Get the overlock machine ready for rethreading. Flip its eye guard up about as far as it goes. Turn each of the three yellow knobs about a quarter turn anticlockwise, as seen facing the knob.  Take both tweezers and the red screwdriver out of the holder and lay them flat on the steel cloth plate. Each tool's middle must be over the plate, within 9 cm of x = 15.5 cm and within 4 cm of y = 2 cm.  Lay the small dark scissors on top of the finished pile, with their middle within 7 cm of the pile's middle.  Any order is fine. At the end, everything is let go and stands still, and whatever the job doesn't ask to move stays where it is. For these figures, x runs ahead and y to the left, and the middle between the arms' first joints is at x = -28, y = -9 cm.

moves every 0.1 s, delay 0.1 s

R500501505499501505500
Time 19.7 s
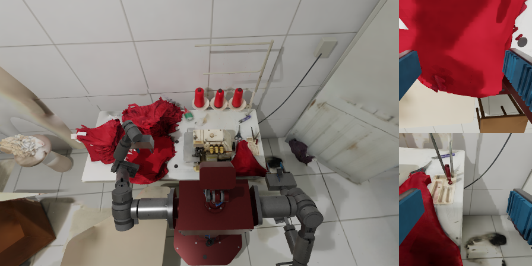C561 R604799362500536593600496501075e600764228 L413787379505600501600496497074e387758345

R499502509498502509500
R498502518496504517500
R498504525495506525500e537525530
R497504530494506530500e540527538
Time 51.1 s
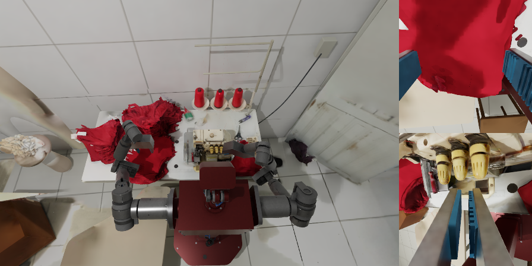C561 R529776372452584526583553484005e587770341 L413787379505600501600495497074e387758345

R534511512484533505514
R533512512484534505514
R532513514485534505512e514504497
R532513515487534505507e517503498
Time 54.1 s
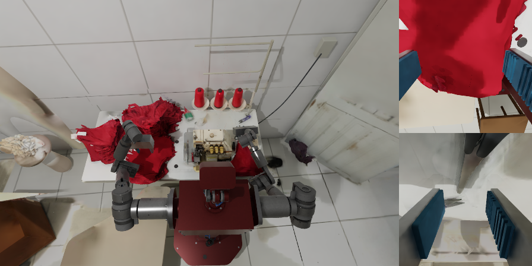C561 R566825440495578562400500492037e585778331 L413787379505600501600495497074e387758345

R500515503e510499502
R501512501
R501509500
R500504500500500500463
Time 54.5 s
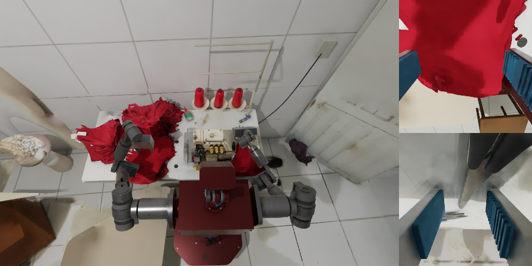C561 R566830442495578563400500493037e587777333 L413787379505600501600495497074e387758345

R500502499500500500463
R500502499500500501485
R502503498500500500490e507500501
R501500498500500500490e506499501
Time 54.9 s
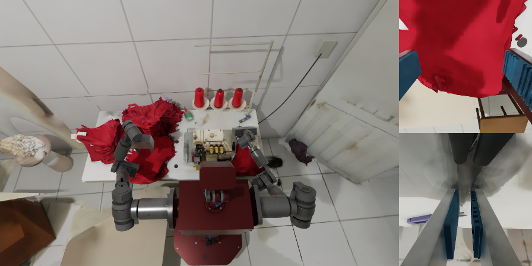C561 R566830443495577563400500493011e587778333 L413787379505600501600495497074e387758345

R500500500
R500500500500500500514
hold
R500501499500500500493
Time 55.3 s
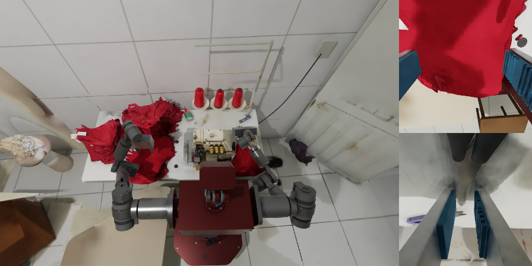C561 R566830442495577563400499493020e588777333 L413787379505600501600495497074e387758345

R500500500500500500486
R500501500500500500494
hold
hold
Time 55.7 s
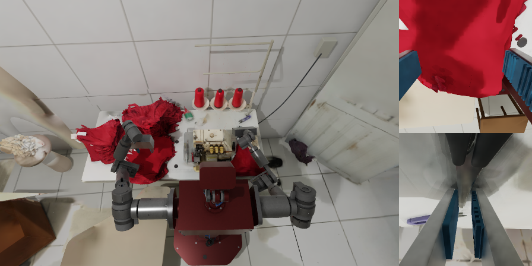C561 R566830442495577563400499493012e588778333 L413787379505600501600495497074e387758345

R500500500500500500489
R500500500500500500489
R500500500500500500490
R500500500500500500490
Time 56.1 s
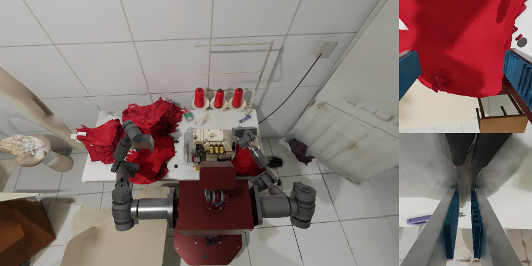C561 R566830442495577563400499493011e588777333 L413787379505600501600495497074e387758345

R500500500500500500490
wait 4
R504495505
R508491510
R511477504499498500490
R513465495497495500490
R501461487490484501490
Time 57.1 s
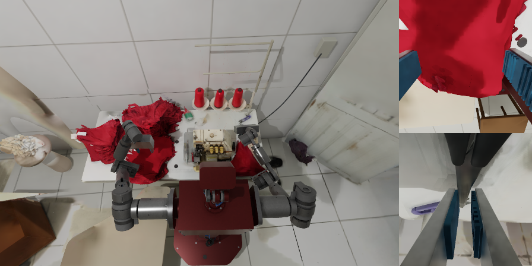C561 R569823443493578562401499490011e590775336 L413787379505600501600495497074e387758345

R488462482485475501490
R488471466489469502490
R494482450494466502490
R502495440500468502490
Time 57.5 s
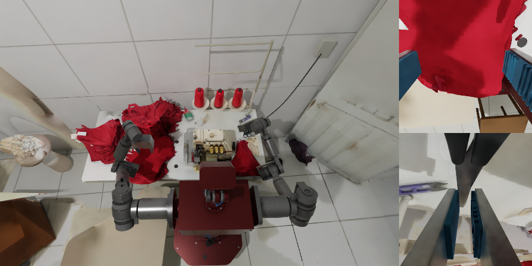C561 R566809432472586542412495452011e598770342 L413787379505600501600495497074e387758345

R506501438504471503490
R507508436504472503490
R504507437505472503490
R498509442504473503490
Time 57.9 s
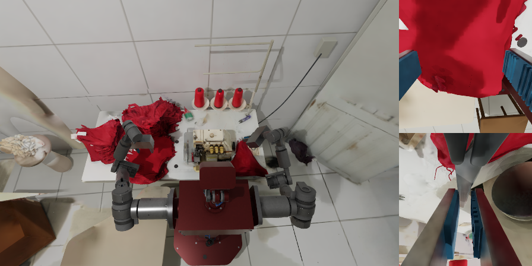C561 R567810406453583529443496418010e609779330 L413787379505600501600495497074e387758345

R492510447504474504490
R481510454503475504490
R474512460501476503490e493507490
R475511471501481503490e490505495
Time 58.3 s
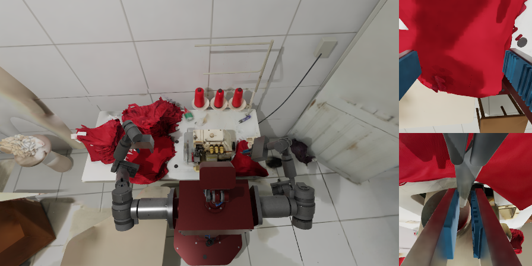C561 R563814385440579513478499403010e615784320 L413787379505600501600495497074e387758345

R478510478501486502490
R485510485500490501490
R489509490500493501490
R494511495500496501490
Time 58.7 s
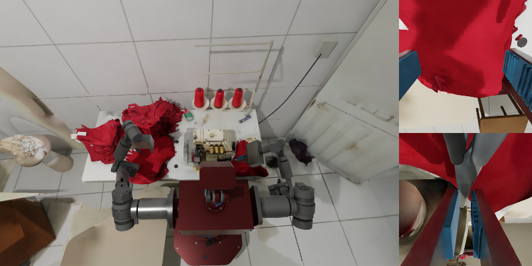C561 R555818376437578501497499400010e612785318 L413787379505600501600495497074e387758345

R498513498
R500508500500500500518
R500502500500500500518
R500500500500500500509
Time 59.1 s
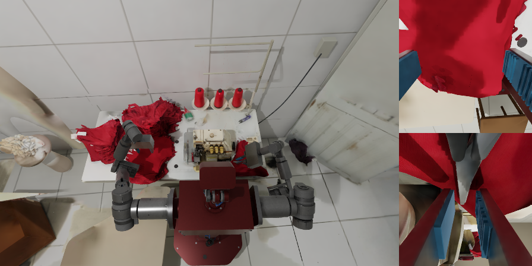C561 R554822375436577499500499400023e611786317 L413787379505600501600495497074e387758345

hold
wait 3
R504491499
R507482498
R514477505497506489500
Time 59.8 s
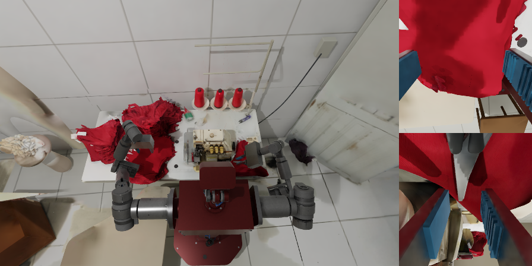C561 R554820374436577499501499400028e611785319 L413787379505600501600495497074e387758345

R521476511494512478500
R522478516495515471500
R522481519495516467500
R515484516508513470500
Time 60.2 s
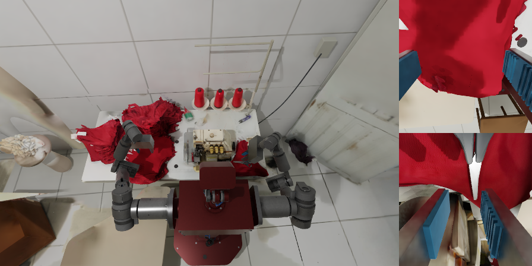C561 R563811379466594501480494402028e608779330 L413787379505600501600495497074e387758345

R508485512522508473500
R497492503530501482500
R490496498535494489500
R484498491537491493500e516529449
